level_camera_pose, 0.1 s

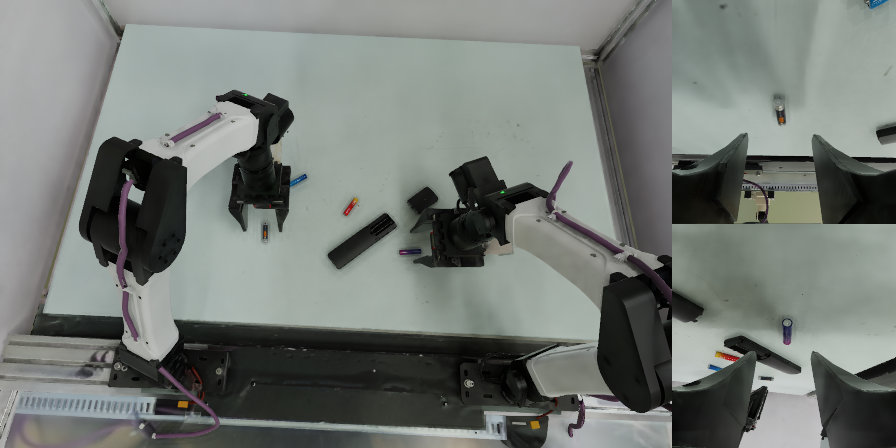R 169 780 262, -25 97 8, 6 10 -99, 54. L -132 780 308, -1 98 -20, 100 1 0, 61. Camera 821, 1 93 36, 100 -1 0
R542695315475597508506510401054 L467695327499598480600501500061

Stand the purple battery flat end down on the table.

R542695315475597507506509401054 L467695328500598480600500502062
